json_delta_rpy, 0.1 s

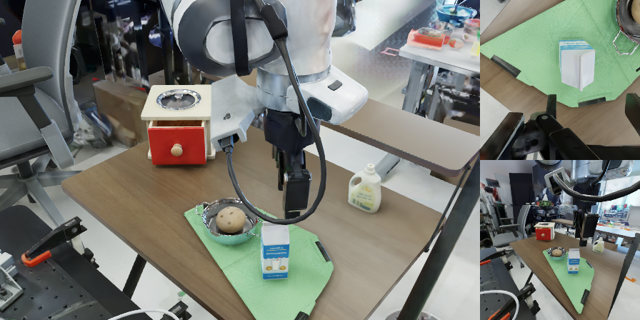R 545 -149 147, 4 -1 -100, 67 74 2, 66. Camera 132 -454 568, 59 58 -57, 70 -72 0

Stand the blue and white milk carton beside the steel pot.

{"arm": {"position": {"x": 0.3, "y": 0.0, "z": -0.5}}}
